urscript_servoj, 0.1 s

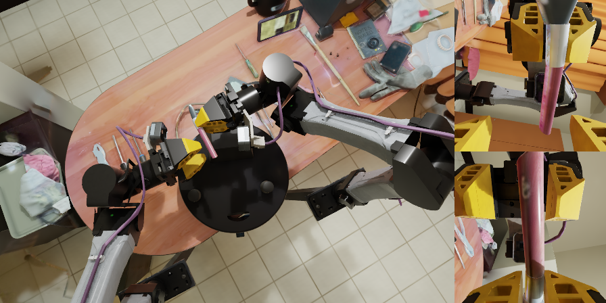R joints 24 94 54 39 -68 -80, 306 -8 275, -3 100 -1, 18 1 98, 11. L joints -25 83 43 38 67 -100, 256 25 270, -3 -100 -2, 21 -2 98, 56. Camera 148 10 775, 16 -8 -98, -44 -90 0
servoj([0.4151, 1.6396, 0.9417, 0.6814, -1.1844, -1.4022]) # right
rq_move(225) # right
servoj([-0.4291, 1.4455, 0.7438, 0.6628, 1.1704, -1.7491]) # left
rq_move(100) # left

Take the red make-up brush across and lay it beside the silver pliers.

rq_move(255) # right
servoj([-0.4595, 1.4655, 0.7894, 0.6711, 1.1063, -1.7445]) # left
rq_move(98) # left
